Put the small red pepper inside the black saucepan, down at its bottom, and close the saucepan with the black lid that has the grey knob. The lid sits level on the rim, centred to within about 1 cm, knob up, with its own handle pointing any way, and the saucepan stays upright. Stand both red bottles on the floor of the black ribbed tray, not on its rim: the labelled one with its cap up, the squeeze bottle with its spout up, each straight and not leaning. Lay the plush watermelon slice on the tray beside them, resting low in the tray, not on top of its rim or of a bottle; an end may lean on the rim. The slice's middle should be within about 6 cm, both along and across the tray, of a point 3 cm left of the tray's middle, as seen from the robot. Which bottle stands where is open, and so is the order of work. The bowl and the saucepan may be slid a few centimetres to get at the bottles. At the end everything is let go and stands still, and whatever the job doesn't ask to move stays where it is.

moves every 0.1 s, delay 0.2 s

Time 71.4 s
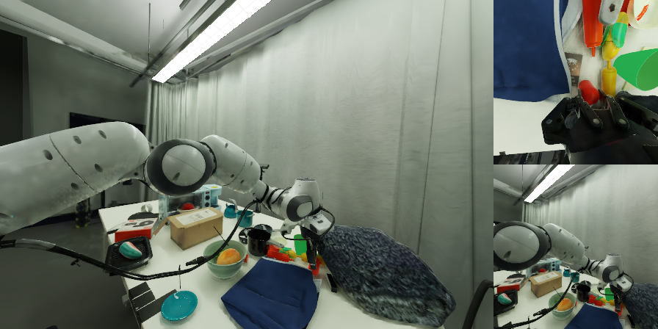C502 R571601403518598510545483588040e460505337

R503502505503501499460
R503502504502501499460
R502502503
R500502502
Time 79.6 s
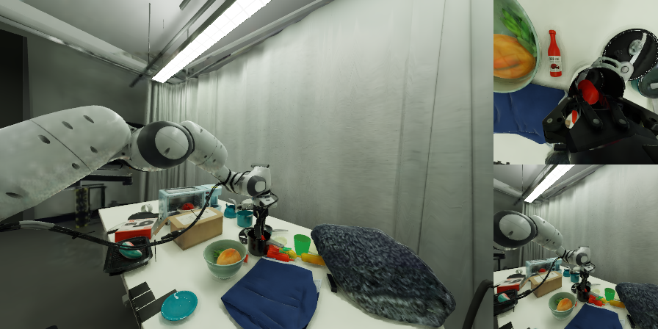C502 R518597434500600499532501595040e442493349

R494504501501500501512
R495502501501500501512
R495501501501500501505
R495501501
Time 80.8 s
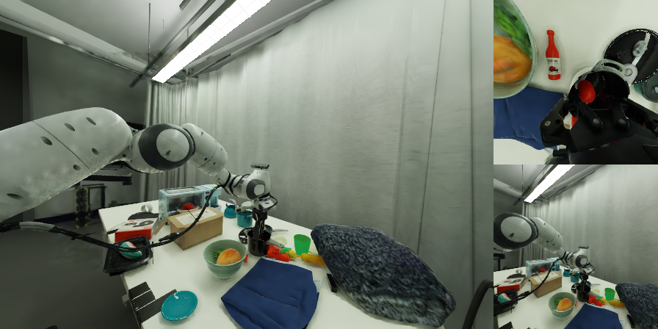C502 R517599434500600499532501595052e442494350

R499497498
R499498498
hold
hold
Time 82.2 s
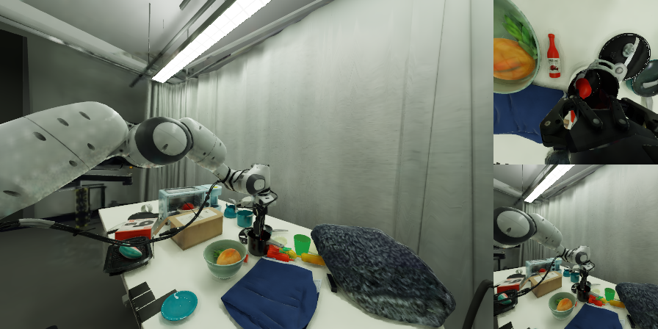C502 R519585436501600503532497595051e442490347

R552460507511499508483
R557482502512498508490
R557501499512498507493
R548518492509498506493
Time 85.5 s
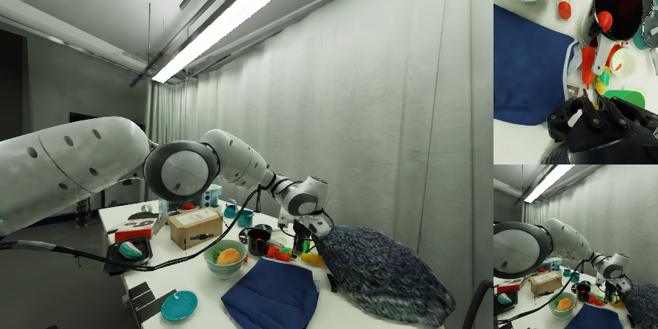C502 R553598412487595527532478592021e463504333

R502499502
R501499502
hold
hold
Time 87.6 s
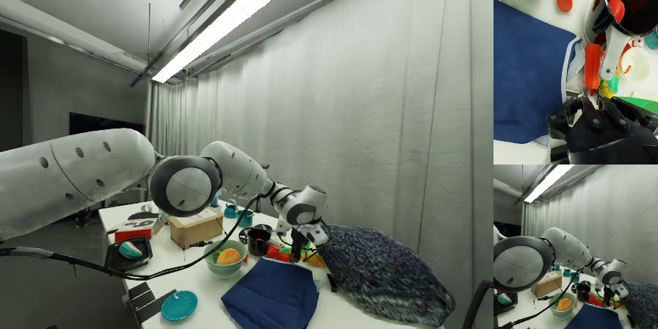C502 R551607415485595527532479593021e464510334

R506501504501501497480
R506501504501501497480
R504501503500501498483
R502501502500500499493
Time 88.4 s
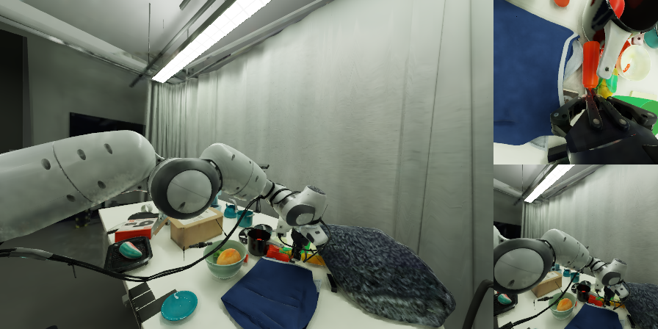C502 R552607416487595528531477592005e464511334

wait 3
R503494496
R506486493
R506486493
R504487494
R501490496
R498492497
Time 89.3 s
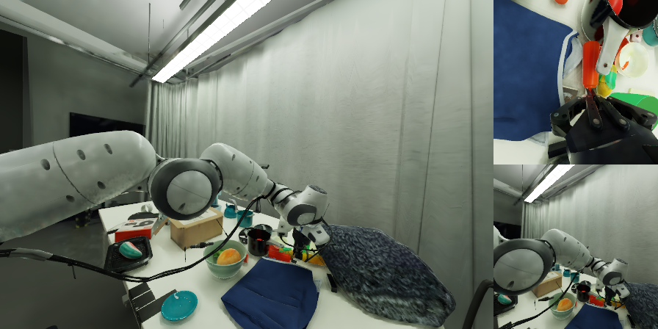C502 R555606415488595529532476592005e464512334

R497493497
R497494497
R497495497
R498496497
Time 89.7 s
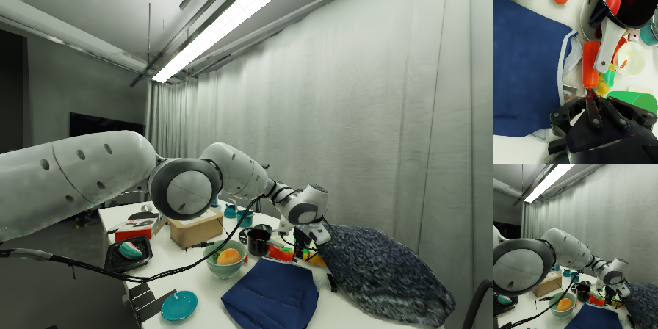C502 R554605415488595528532477592005e464511334

R499497497
R499498498
R499498498
R499499499
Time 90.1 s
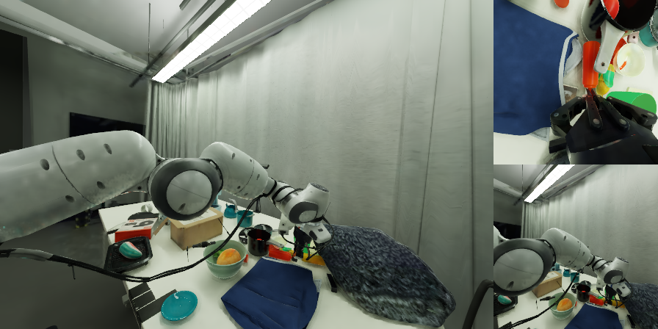C502 R554604415487595528532477592005e464511334

hold
hold
hold
hold
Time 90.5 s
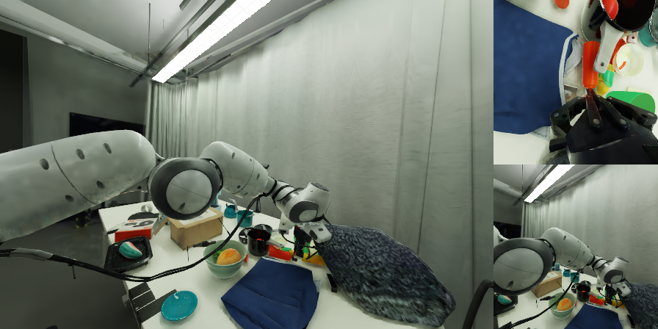C502 R554604414487595528532478592005e464511334

hold
hold
hold
hold
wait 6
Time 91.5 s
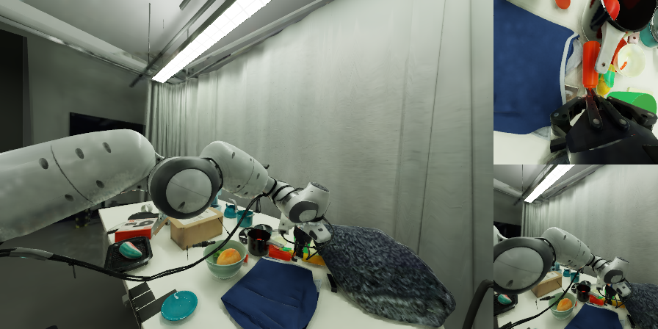C502 R554604414487595527532478592005e464511334

hold
R503497500501497499495
R505493499503494499495
R509492497506488499495
R513491496510482498495
R520493492510486498495
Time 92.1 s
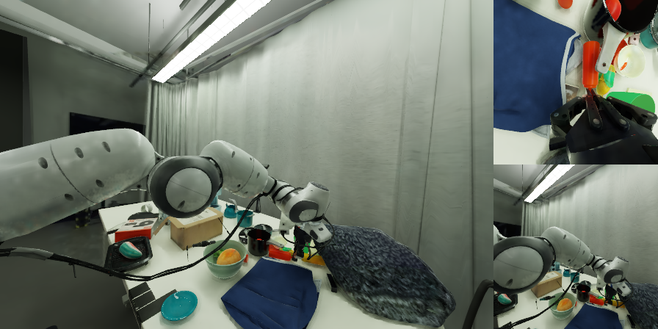C502 R554603413486595528524476594005e465511332

R527496489510492498495
R532498486511497497495
R534498485512500497495e513519482
R525485487516496499495
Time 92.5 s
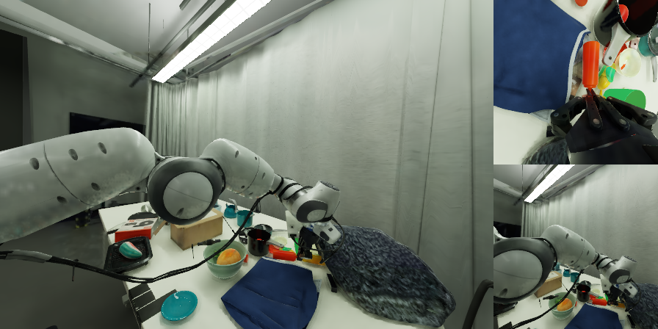C502 R560600408485594532515470594005e467511329

R518472490520491501495
R505460494521486502495
R493452495521482503495
R477449499519479502495
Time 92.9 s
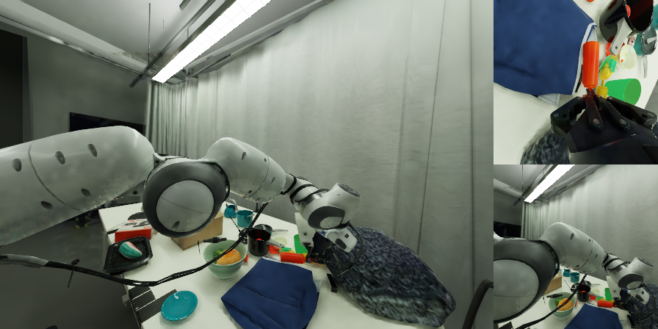C502 R564594402481588545506456589005e470509322

R465450502517477500495
R455461505512479498495
R450469505508480497495
R448476504505482496495
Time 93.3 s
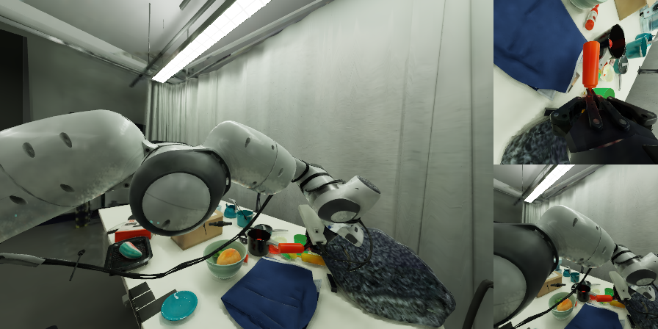C502 R556581403471581551485444582005e470501317

R449480503504483496495
R451483501503484495495
R453484500503485494495
R469490499502490495495
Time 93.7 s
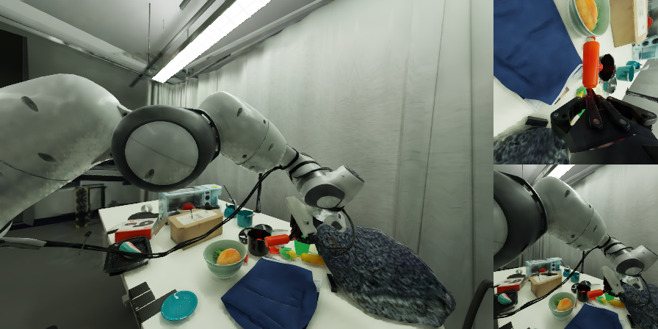C502 R540575405463581547468442575005e465488316

R469491499503491495495
R468492499504490495495
R463492501505488494495
R472492501505491495495
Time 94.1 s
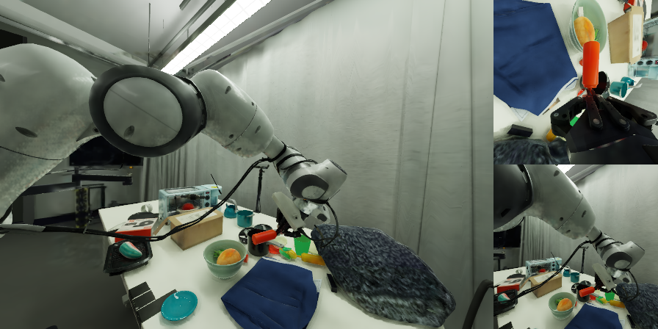C502 R530572405460581543458442570005e460480315

R471491501506491496495
R469491500507490496495
R464492500509489497495
R473493501509492497495
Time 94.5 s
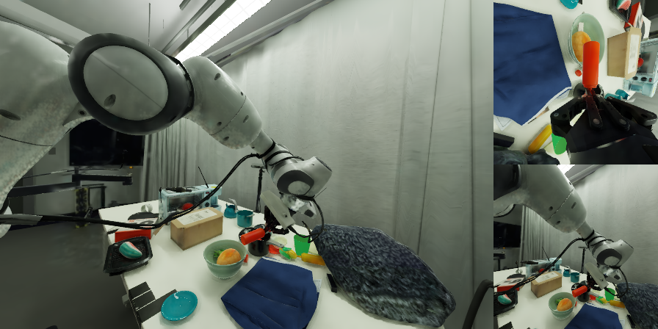C502 R517570406456581540448441562005e455473314

R472492502510493498495
R469492503512493499495
R464492504513492499495
R474493504512495499495
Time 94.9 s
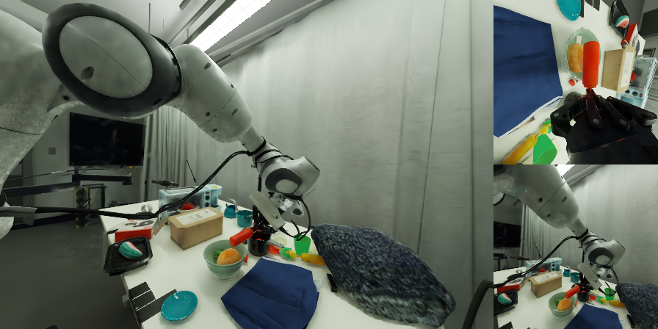C502 R503570405450578539440437549005e450468312

R473493504512495499495
R471493504514494499495
R466493504516493500495
R476493504513496499495
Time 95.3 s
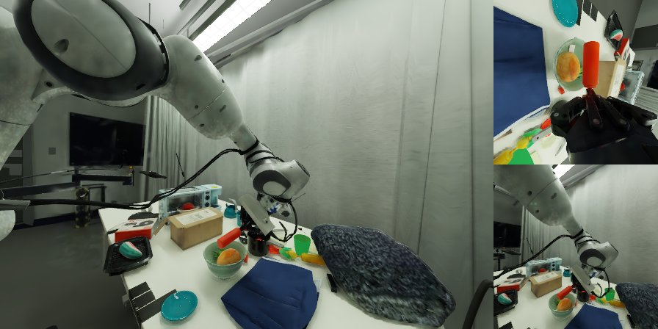C502 R493569405446574540437433538005e447464310

R476494504513496499495
R474494505515496499495
R468494505517495500495
R479494505514497499495
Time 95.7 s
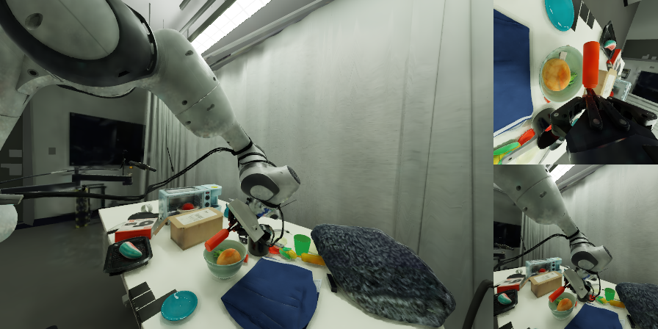C502 R479570404439567542435427522005e443461308

R478494505514497498495
R476492506515496498495
R472492507516494498495
R468492507517493498495
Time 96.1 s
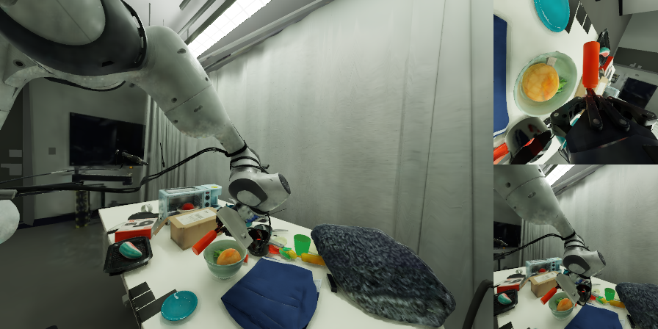C502 R467570403434561544435424508005e441459307

R466492507518492498495
R469491507517493498495
R468490507518492498495
R468489507519491497495
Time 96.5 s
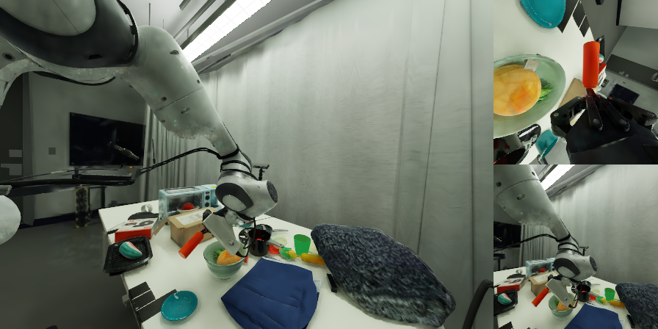C502 R455571403430556544435425492005e438457306

R472488507517492498495e488494501
R471487507518491498495
R469486508519490498495
R474487510517492498495
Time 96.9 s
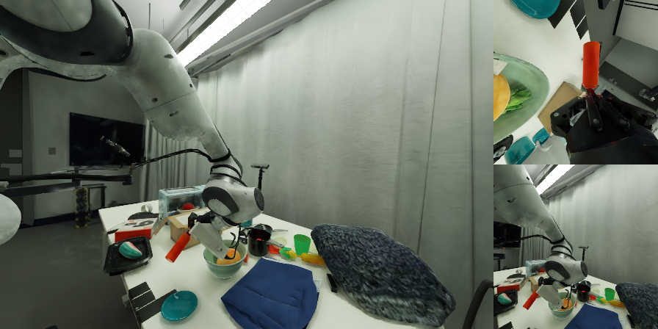C502 R440572401424550542437428471005e435455307

R471487511518491497495
R469487512519490497495
R475486512517492498495
R473486513518491498495
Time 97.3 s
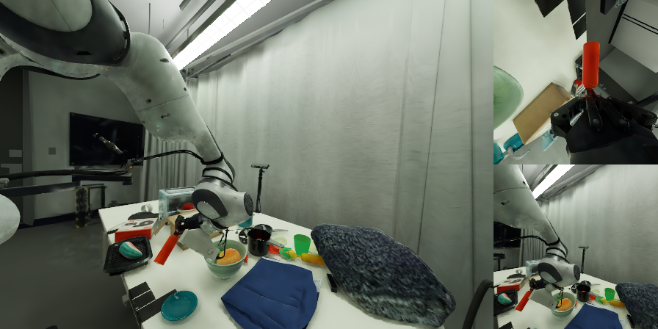C502 R428572400420545538441435453005e433455308

R471486513520490498495
R478486514518493499495
R475487514519492499495
R471486514520491499495
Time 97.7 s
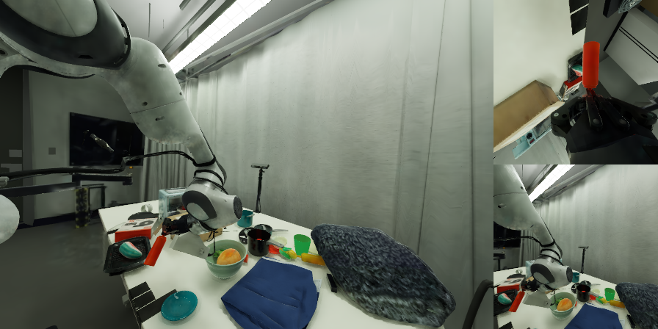C502 R418572399416542535446442439005e432454309

R479486515517493499495
R475486516519492499495
R472486516521491500495
R479486517518494501495
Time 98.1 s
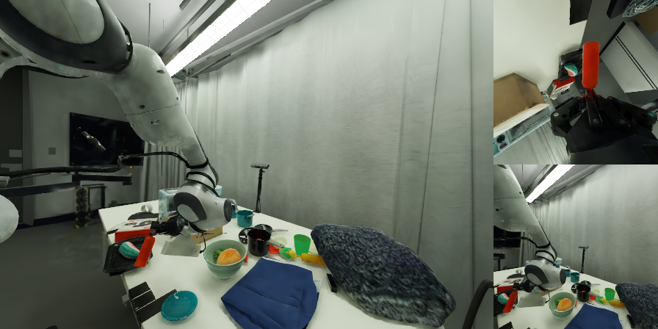C502 R408572398413538530454452425005e431454310

R475487517520493501495
R471487518522492502495
R479488519519494502495
R474488520520494503495
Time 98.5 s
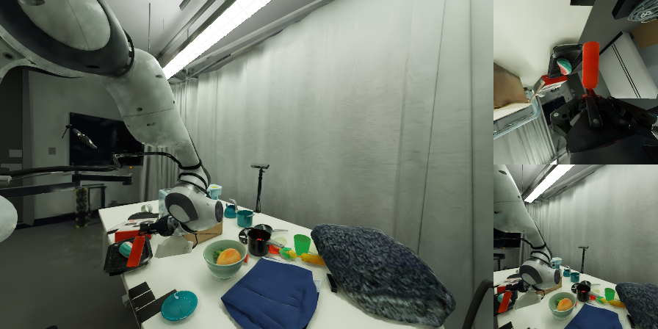C502 R397571397410535525463465414005e430454311

R471488521523493504495
R478489522519496504495
R475494522520495505495
R475498523521495505495
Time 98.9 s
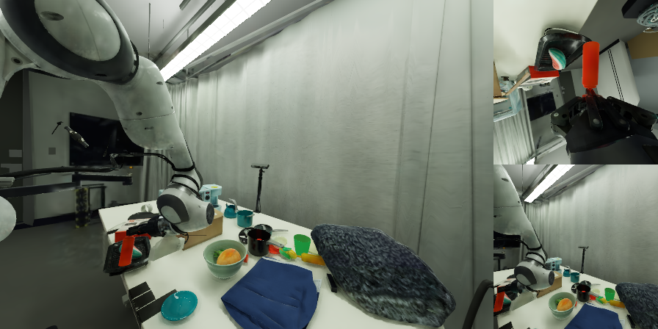C502 R385571396406529519475480405005e431455313

R479500524520497505495
R486508525515500504495
R494513526512502503495
R500515527509503503495
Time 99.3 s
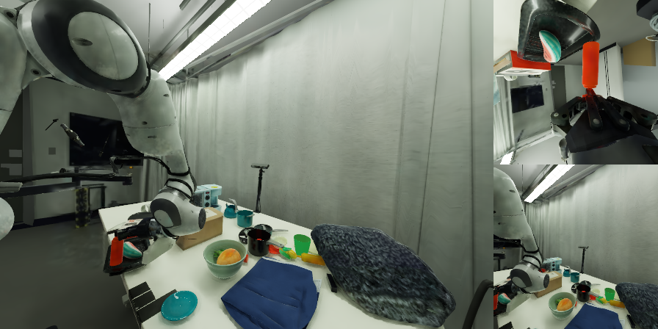C502 R377573395404524515483493402005e435458316

R503514527508504503495
R507512527506504502495
R510512528506504501495
R512512528505504500495
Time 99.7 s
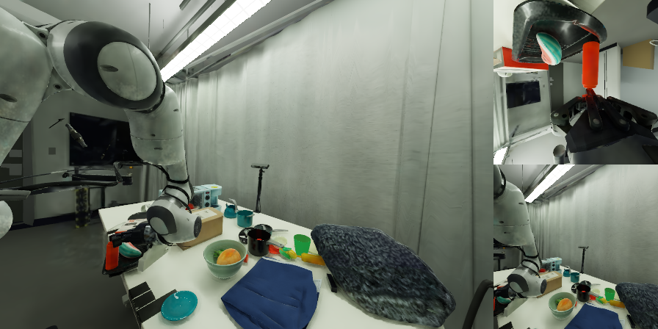C502 R374576394403521515484496401005e439462318

R512512528505504500495
R512511526504503500495e525522505
R512510526504503500495e526523504
R512506526504503500495
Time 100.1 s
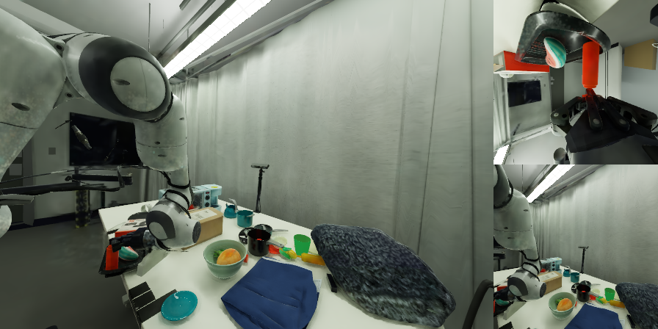C502 R374580395404522516483496402005e442465319

R512501527504504501495
R512499527504504501495
R512499526504503500495
R512499526504503500495
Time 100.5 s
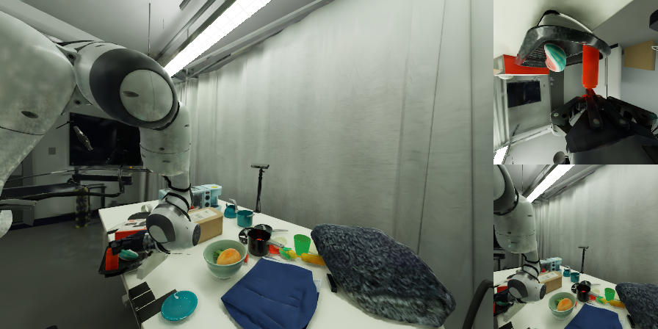C502 R374582395404521516483496402005e445467320

R513499526504503500495
R512499523503503500495
R509499516502503501495
R504499508
